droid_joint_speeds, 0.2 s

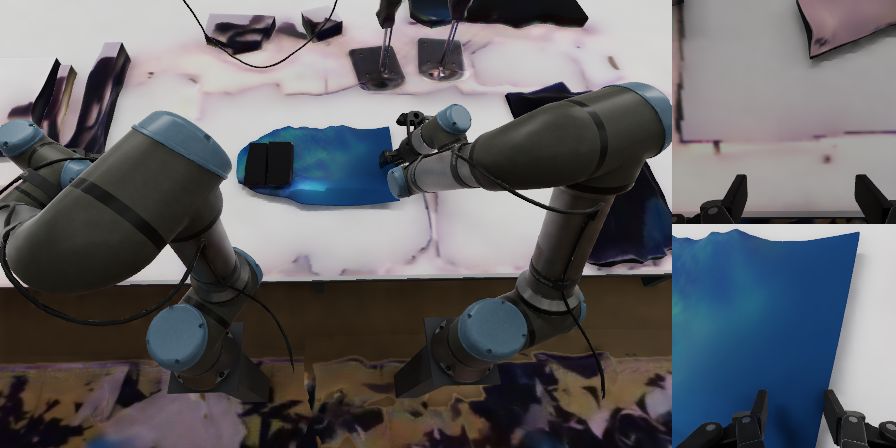R joints -70 -112 -125 -10 105 10, 553 -182 35, 28 36 -89, 26 -92 -30, 50. L joints -31 -86 -126 -57 92 60, 319 589 117, 0 0 -100, -1 -100 0, 88. Camera -178 19 970, 49 -3 -87, -3 -100 2

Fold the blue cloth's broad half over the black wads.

[-0.07, -0.09, -0.09, 0.46, 0.25, 0.36, 0.43, 0.00, 0.00, 0.00, 0.00, 0.00, 0.00, 0.00]
